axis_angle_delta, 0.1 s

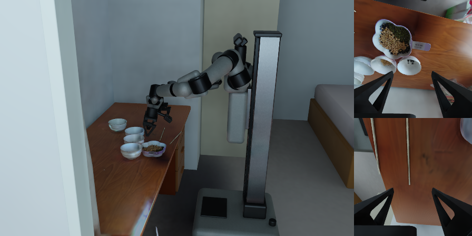R 444 -246 94, -3 -9 -100, 100 3 -4, 89. L 440 143 161, 21 3 -98, -15 99 0, 88. Camera 76 1790 845, 12 -93 -34, -99 -13 0

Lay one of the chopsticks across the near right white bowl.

right position: -0.1 2.1 -0.1; rotation: -0.98 -0.15 -0.16 3.0
left position: 0.0 0.0 0.0; gripper: 9.0
